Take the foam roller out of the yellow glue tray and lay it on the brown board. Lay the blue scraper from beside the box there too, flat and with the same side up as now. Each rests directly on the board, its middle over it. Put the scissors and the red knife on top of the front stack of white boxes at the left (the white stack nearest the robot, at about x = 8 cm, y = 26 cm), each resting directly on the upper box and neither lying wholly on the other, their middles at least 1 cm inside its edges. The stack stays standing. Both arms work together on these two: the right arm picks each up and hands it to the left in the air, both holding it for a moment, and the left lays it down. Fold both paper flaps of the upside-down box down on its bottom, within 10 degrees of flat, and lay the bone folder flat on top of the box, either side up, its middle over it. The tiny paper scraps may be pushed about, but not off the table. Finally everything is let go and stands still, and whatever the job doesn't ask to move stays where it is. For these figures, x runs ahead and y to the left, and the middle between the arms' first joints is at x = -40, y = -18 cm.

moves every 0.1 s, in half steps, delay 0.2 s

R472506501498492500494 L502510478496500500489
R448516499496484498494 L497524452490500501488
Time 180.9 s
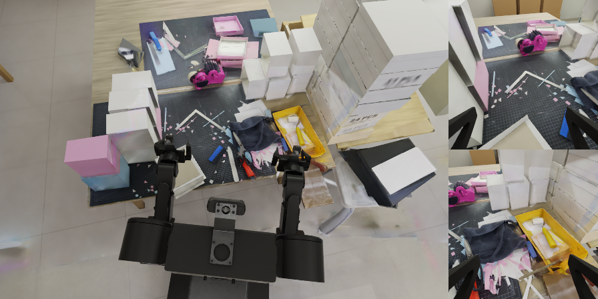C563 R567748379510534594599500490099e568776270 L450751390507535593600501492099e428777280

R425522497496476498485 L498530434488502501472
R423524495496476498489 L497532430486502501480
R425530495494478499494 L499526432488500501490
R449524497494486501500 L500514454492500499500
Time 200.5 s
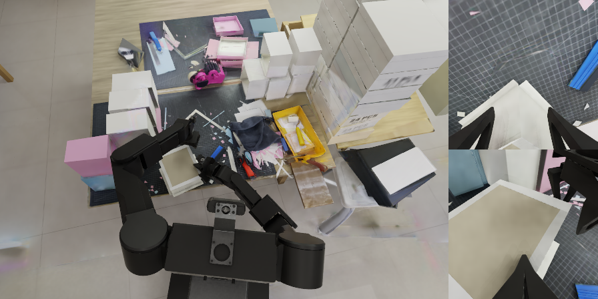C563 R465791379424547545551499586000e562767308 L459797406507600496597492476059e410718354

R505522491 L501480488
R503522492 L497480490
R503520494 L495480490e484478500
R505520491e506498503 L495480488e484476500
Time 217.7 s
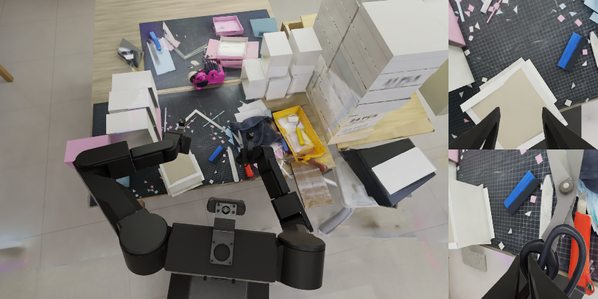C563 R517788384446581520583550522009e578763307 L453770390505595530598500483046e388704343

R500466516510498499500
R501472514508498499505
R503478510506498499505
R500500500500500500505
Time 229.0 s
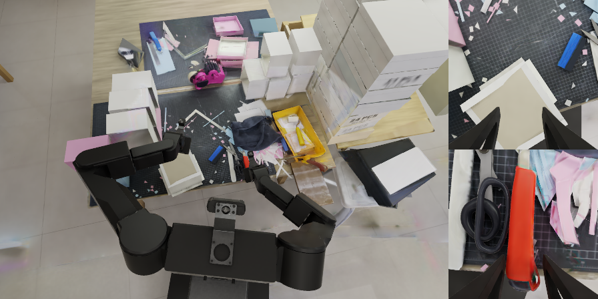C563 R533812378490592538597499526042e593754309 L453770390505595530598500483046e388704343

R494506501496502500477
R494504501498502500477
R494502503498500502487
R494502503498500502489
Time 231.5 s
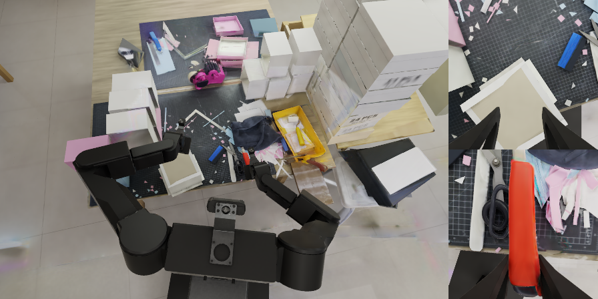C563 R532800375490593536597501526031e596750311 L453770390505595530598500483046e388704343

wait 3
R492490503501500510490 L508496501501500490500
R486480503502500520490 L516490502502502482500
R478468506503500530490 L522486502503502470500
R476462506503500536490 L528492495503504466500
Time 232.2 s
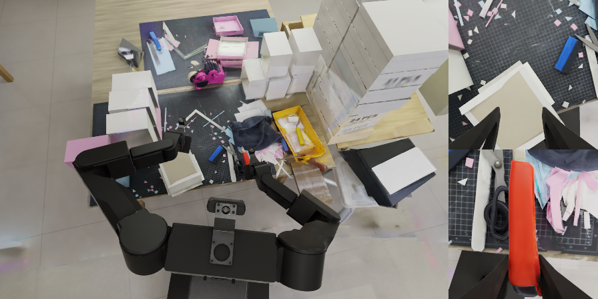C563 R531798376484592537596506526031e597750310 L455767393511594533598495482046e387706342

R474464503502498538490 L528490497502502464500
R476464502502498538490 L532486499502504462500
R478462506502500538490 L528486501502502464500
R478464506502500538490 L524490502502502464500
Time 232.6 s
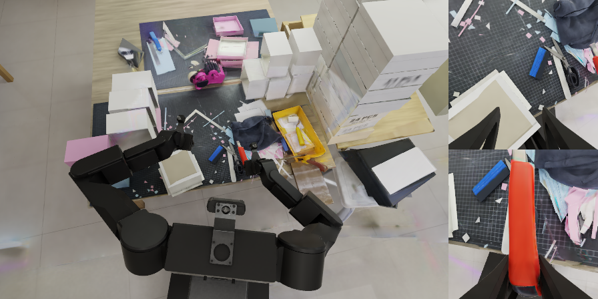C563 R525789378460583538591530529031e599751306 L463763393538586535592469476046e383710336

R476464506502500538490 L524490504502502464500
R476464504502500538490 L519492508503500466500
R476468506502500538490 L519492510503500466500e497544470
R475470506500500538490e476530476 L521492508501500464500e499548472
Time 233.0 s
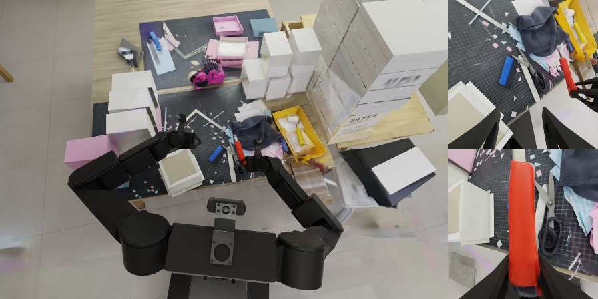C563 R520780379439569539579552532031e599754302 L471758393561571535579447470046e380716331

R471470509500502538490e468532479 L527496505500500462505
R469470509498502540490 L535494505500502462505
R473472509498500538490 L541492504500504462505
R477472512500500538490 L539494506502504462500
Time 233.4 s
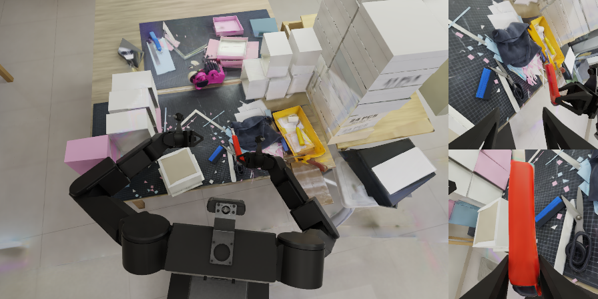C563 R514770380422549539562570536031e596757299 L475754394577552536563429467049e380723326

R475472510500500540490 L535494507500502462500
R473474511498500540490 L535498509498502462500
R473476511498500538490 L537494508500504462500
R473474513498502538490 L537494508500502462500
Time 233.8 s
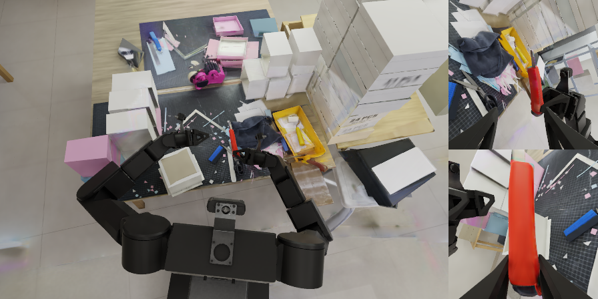C563 R509761382411526538541583539031e591761298 L482749395590528534540417461051e384731325

R477476510498502538490 L533498507499502464500e545564492
R479482508497500532490 L529502505497502470500e545560490
R483490508495500527490 L525502508497500474500
R487494507496500522490e461520494 L521500506498502476505
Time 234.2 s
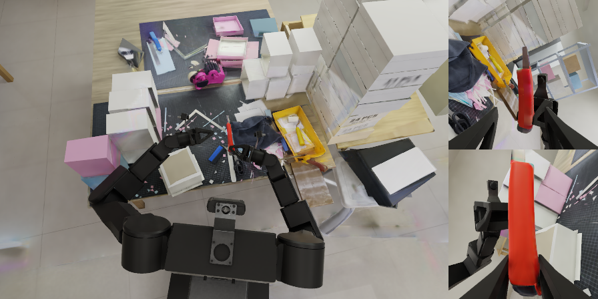C563 R505754384407503537519589541031e585765298 L489745396595505532518411458051e390739325

R488496505498500518490e465518493 L517502504498500480505
R490500505496502517490 L518508502498500482500
R492500503495502513490 L518506500498502482500
R494502503495500513490 L515506505496500484500e535536491
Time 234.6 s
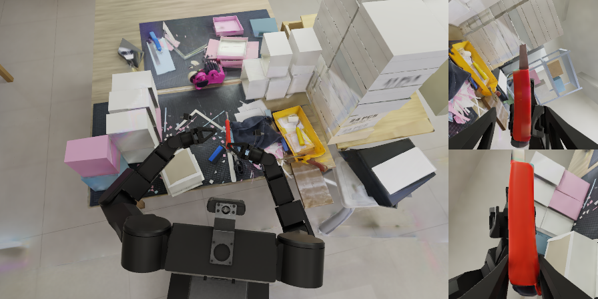C563 R502750385407493536509590542031e580767298 L492743397595491530506411455055e396745324

R492500501495500515490 L510508501495500492500e525530488
R492500505495500515490 L506510499496498496500
R494502503497500510490 L504510498
R496508502496502504490 L506508495
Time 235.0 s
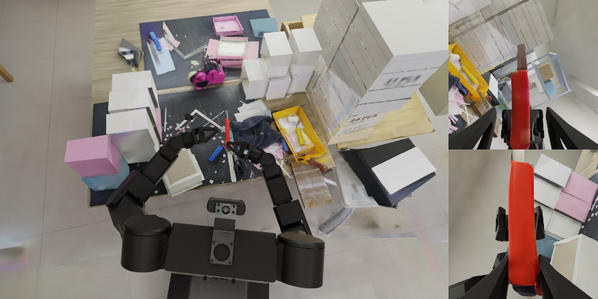C563 R502748385407486535503591542031e578767298 L493742398594485530499410456055e399749324

R498510502 L506510495
R498508500 L506510495
R498508500 L506506495
R498508500 L504502498
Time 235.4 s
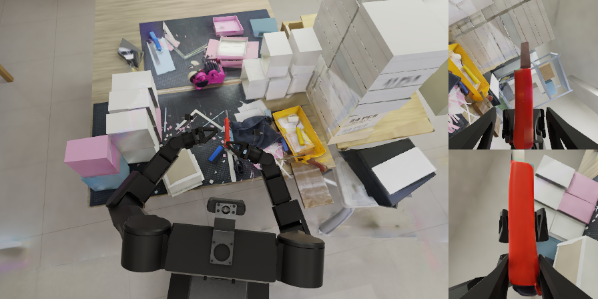C563 R501748385407486535502591542031e577768298 L493743397594485530500410456055e399749323

R498506500
R498506500
hold
hold
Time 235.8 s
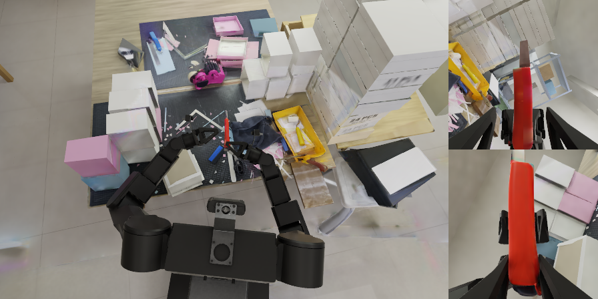C563 R501749385408485536501591541031e576768298 L493743397594485530499410457055e400750323

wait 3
L513498505
L525496508498502500500
L535490511
L529490513
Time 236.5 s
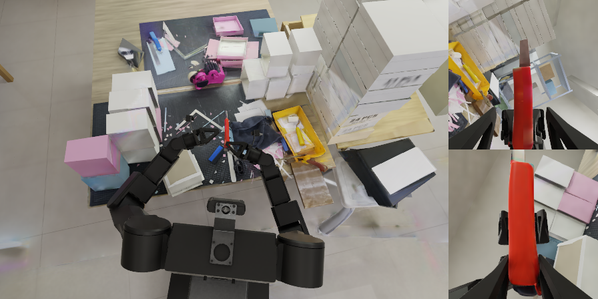C563 R501749385408485536501591541031e576768298 L495744397594486530499409458055e401750324

L523488514e525508514
L521492512e523508508
L513490511
L507494509500498498500
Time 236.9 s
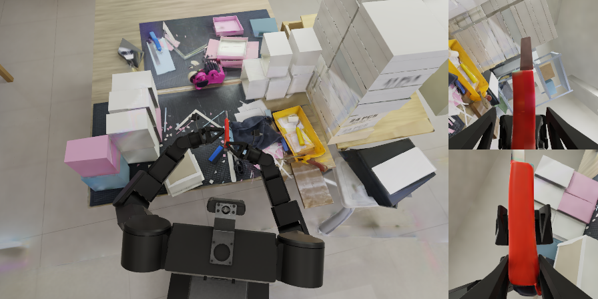C563 R501749385408485536501591541031e576768298 L501743398595485529499409458055e405752325

L505496512
L513494511
L513492513
L509490511
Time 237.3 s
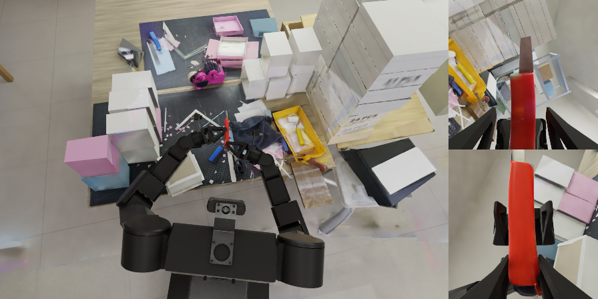C563 R501749385408485536501591541031e576768298 L503743399594485529498409459055e408753326

L503492510
L501494508
L501494508500500502467
L501494506500500502467
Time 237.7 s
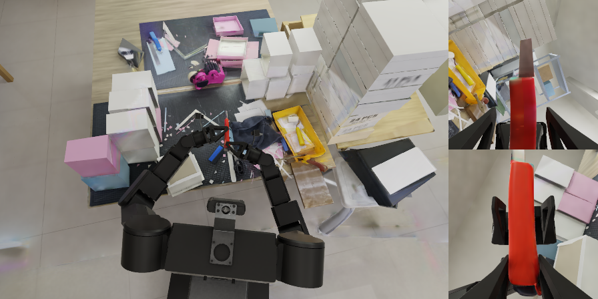C563 R501749385408485536501591541031e576768298 L504743399594485530498409459055e409753326

L501490506502500500479
L499492506502500500494
L498496504500500500494
L498498504500500500494
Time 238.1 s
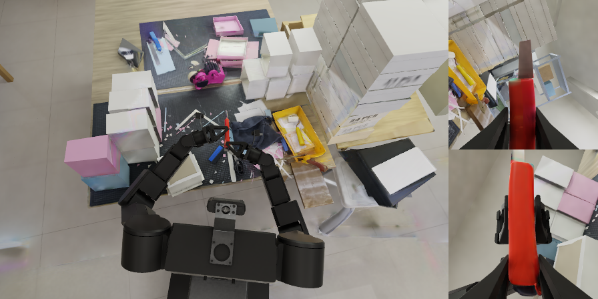C563 R501749386408485536501591541031e576768298 L504742400594485529499409459028e409753327

L498498502500500500504
hold
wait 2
R500500500500500500514
R500500500500500500514
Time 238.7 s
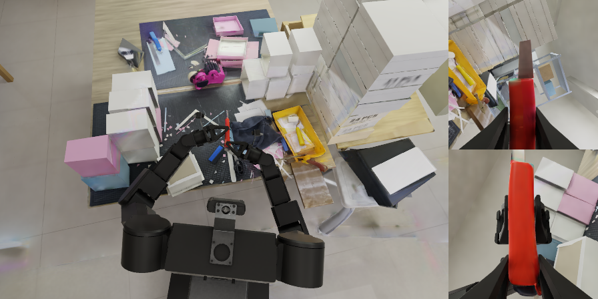C563 R501749386408484537501591541031e576768298 L504742400595486529499409459028e409752327

R500500500500500500512
hold
hold
hold
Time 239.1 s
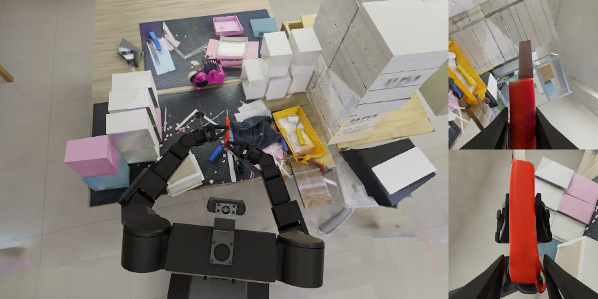C563 R501749386408485537501591541043e576768298 L504742400595486529499409459028e409752328

hold
R516500500 L488502499
R532500499 L476502498
R548502499 L462498502497496508500
R562506502 L446492505496492518500
R547514504499502488500 L432476499495494527500
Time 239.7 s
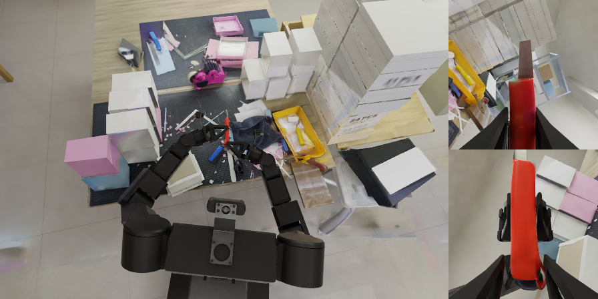C563 R504748385408484535499591541043e578768297 L502743401595488530501408461028e406750327

R525522506498502480500 L429462495495494529500
R510514503499500486500 L453456496502496518500e459472490
R510512503500498480500 L455454494502498518500e465474491
R509522505501498468500 L449466495494494525500
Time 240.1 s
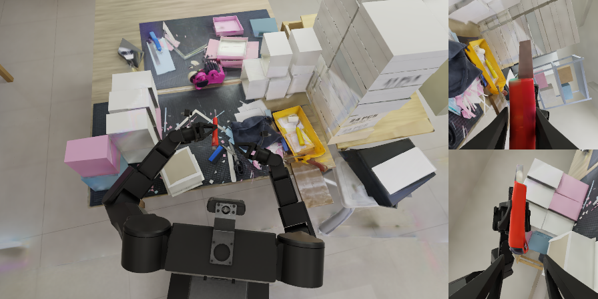C563 R511752386407491537507592539043e583766296 L488741402593508536521408468028e395743325

R513510505503498474500 L459472492500498520500
R513506505504498476495 L446464499502496524500
R508518503501498468495 L442472500495494529500
R508510503502498476500 L457468496500498520500e472466497
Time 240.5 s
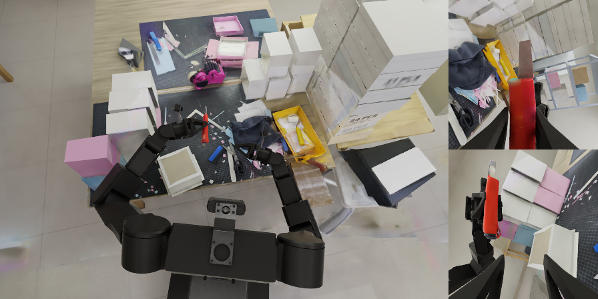C563 R512758386407509536523590537042e587764298 L480739403589525538536410475028e388737324

R511506505502498476500 L450466499500496522500e474464497
R511520507501498468500 L445476497493494529500
R509508505504496476500e511486515 L460470498500496520500
R511508505502498476495e510486515 L446464505502494524500
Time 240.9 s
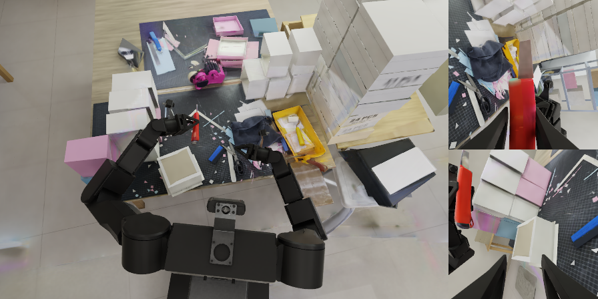C563 R513764387411528535541584536039e590761300 L470736402582543538552416483028e382729324

R511518507501500470495 L440480500493494531500
R507504505502498478500 L450472503500496522500
R511506507502498476500 L448472503500494522500
R515520507501498468500 L441482498493494531500
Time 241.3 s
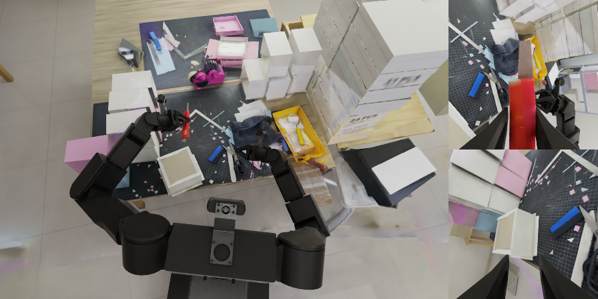C563 R514769387417543534554577535033e591759303 L459730403573556540565425487028e378719325

R509510505502496478500 L452474503498496524500
R509508507502496476500 L446472503498494522500
R515522509501498466500 L438484500491492529500
R511510507502498476500 L446480505498492522500e490464499
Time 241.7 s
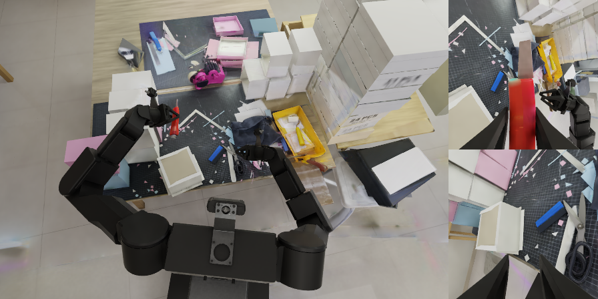C563 R516774388426559532567566534033e593756306 L451727403562569538576436493028e374710326

R511508505502498478494 L444476507498492522500e490466497
R515518507501498470494 L436488502491492527500
R511512507502498476500 L442482508496494522500
R511510509502498478500 L431484511496490522500
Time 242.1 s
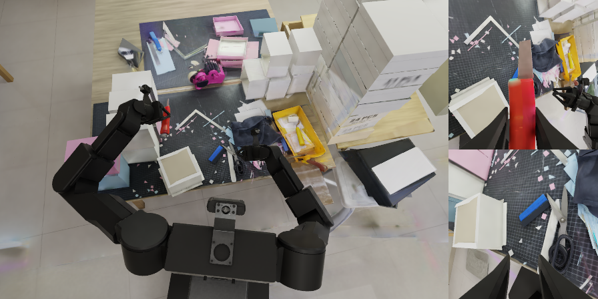C563 R518779388438572531578552534027e593753310 L441725402547581536587451497028e373703326

R515520509499498472500 L420492508493490527500
R511516507499498474500 L427490509494490523500
R511516511500500476495e490490521 L421492510494490521500
R513520509499500474495e488492521 L419498510492492523500e489448487
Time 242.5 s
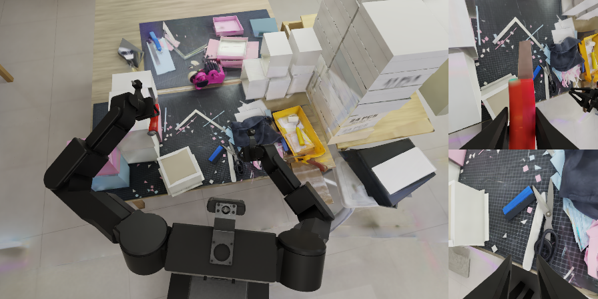C563 R519783389451582530585538535027e592751314 L429721403532588535593464503028e371695326

R505522510498500476500 L409496511492488525500e489442485
R503520510498498476500 L404494509494488523500
R507520511499498474500 L407504511494490521500
R509522509499498474500 L409506511494490519500
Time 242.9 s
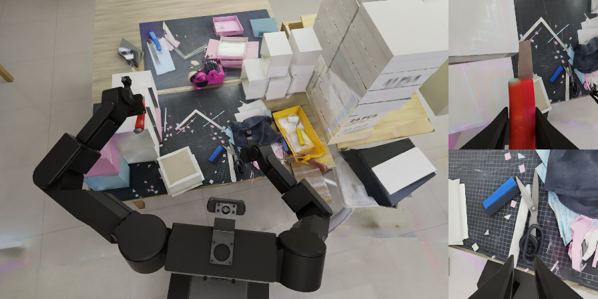C563 R522788389466590528591523535022e591749318 L415721405517593531598480507028e370687324

R505514508498500484500 L436504508497492512500
R505522510498500484500e491482527 L436504506497492510500e495468490
R509532511500500478500e489480529 L430506507495494515500e497466492
R511536511500498476500 L418504506494490517500
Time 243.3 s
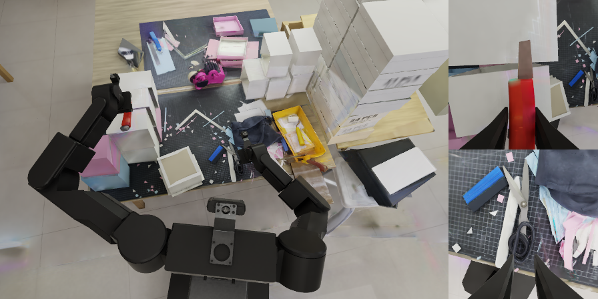C563 R523793389478594527593512535022e588747322 L404722407507595529599489510028e369684322

R507528509498500484500 L432504507497490512500
R505526510499500492500 L458512502499494506500
R505524512 L472520501498496504500
R507524509 L476524498498496504500e500484496
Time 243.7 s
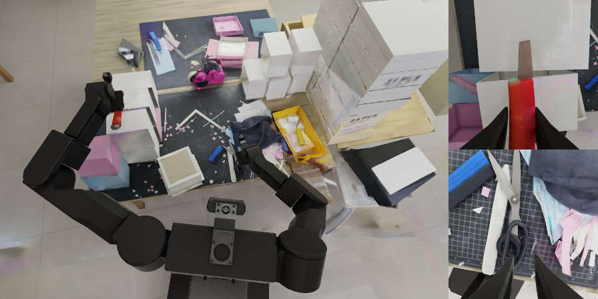C563 R524799390488596526593502535022e586746325 L394723408500596527599496513028e369680322

R502524504 L478524496498496504500e500480496
R500520502 L479514492496496504500
R500522498500500498500 L482506498
R502522496 L484508500
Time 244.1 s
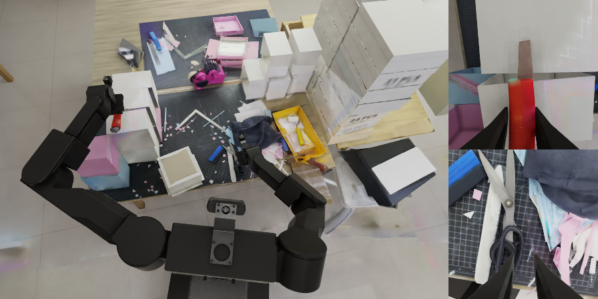C563 R524802392489596527594501535022e585747325 L392728408498597525599499514028e369678322

R502524496e496498504 L482510500
R502520500e497498506 L482514498
R504512500 L483512496e500488496
R505504506 L487510495e500488496
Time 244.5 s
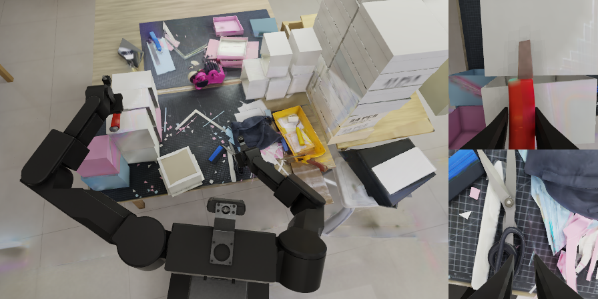C563 R524806390489596526593501536022e584747325 L391728409497596527599499514028e369678322

R503500506 L483502494
R503498506 L488494499
R503498506 L488494499
R502498504 L488494499
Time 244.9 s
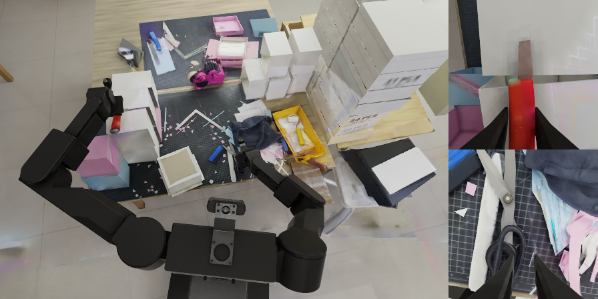C563 R524807390489596526593501535022e584747325 L391731408497597524599499514028e370677322

R502498504 L490496501
L494496501
hold
hold
hold
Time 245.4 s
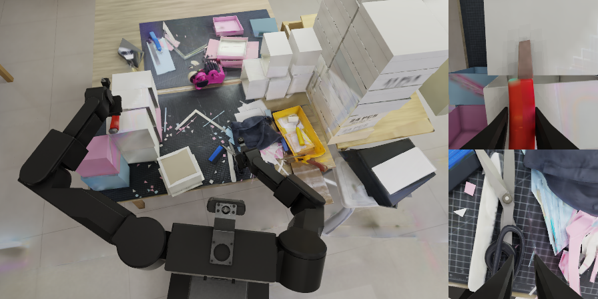C563 R524807390490596526594500535022e584747325 L390730408497597525599499515028e369677322

hold
hold
hold
hold
hold
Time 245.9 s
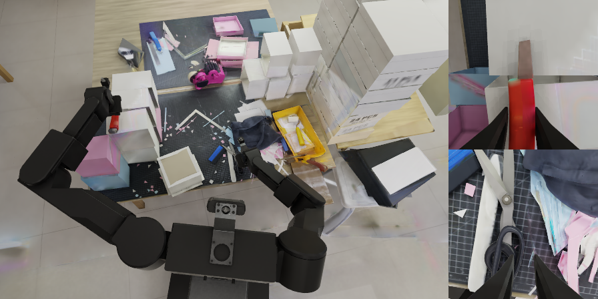C563 R524807391490596527594500535022e584747326 L389730408497597525599499515028e369677321

R498504504500496498500 L500508498500498502500
R497508506498490498500 L497514494500494502500
R495514511496484498500 L499522492
R495518513496482496500 L501530490498498502500
R501524510498490496500 L505532491
R502526502 L507532489
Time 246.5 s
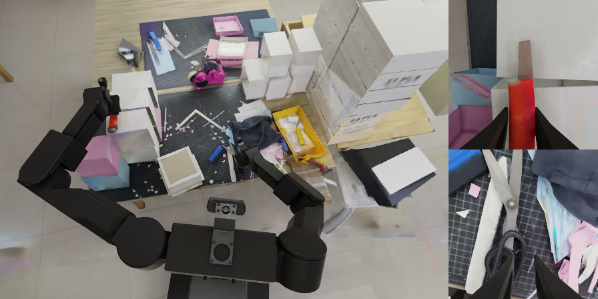C563 R523808393488596524589500545022e583745327 L387730408495596528598500520028e369677321

R506526495 L505524491e502492504
R505526493 L507520491e502490504
R505522493 L507514491
R505522493 L508504497
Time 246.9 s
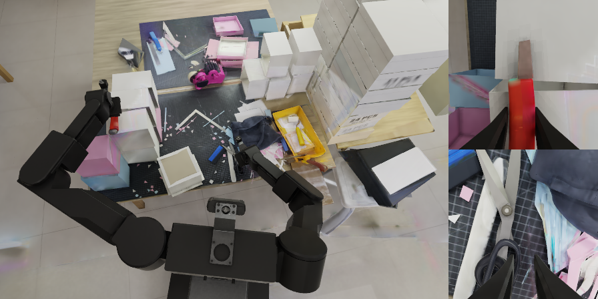C563 R524811395489596525589499546022e582745329 L387734407494596526598501520028e369677321

R503520494 L508504497
R505522493 L508506497
R505524489 L506504497
R507528487 L504502498
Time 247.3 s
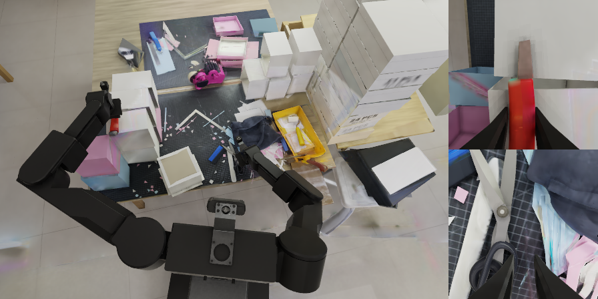C563 R524812396488596526588499547022e582745329 L388734407494596526598501519028e369677321

R507528485494502499500 L504502500
R508528483494502497500
R508526483494502497478 L502500500500500498518
R508526481494502499478 L502500500500500500518
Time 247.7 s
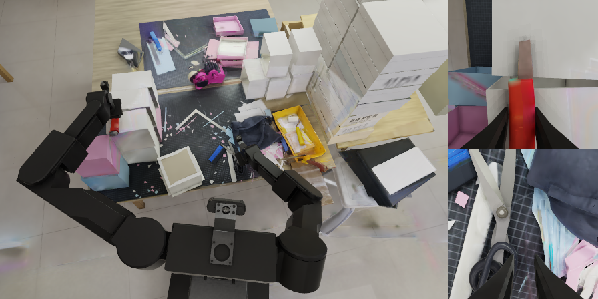C563 R524812397487596526589499547022e581745329 L388734407494596526598501519028e369677321

R512526483496502496490 L500502500500500500513
R514526483496502496500
R512526483494502497500 Le502492502
R512526481494502499500 Le502492502
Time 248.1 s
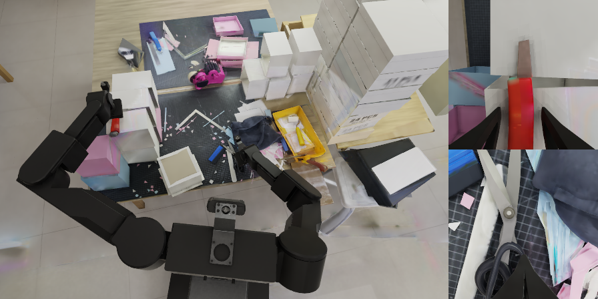C563 R523812397487596526588500547000e580745330 L388734407495596526598500519044e369676321

R512524483
R512512483494502497500 L499486494
R512498483494502497500 L501468490
R511474485 L503440488
